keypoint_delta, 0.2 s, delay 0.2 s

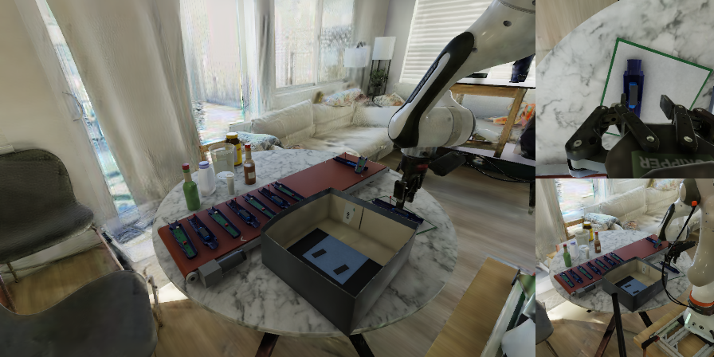R 430 446 659, 0 100 -3, -80 -2 -59, 59. Camera 510, -1 46 89, 100 3 0

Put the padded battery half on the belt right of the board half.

R504525510504498512498502505
